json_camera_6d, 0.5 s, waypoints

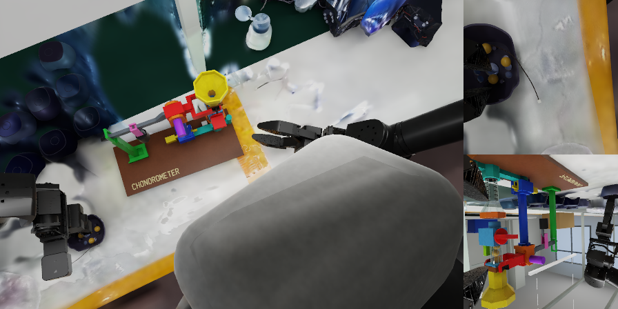R 55 -59 759, -98 -19 -4, 8 -22 -97, 84. L -406 209 810, -19 44 88, -95 14 -28, 21. Camera 873, 0 -20 -98
{"right": {"position": [0.055, -0.059, 0.759], "rotation": [-0.174, 0.958, -0.229, 0.083, -0.217, -0.973], "gripper": 0.084}, "left": {"position": [-0.406, 0.209, 0.810], "rotation": [0.244, 0.889, -0.388, -0.951, 0.140, -0.277], "gripper": 0.021}}

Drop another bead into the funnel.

{"right": {"position": [0.055, -0.059, 0.759], "rotation": [-0.174, 0.958, -0.229, 0.083, -0.217, -0.973], "gripper": 0.084}, "left": {"position": [-0.409, 0.217, 0.824], "rotation": [0.244, 0.888, -0.389, -0.950, 0.140, -0.278], "gripper": 0.021}}
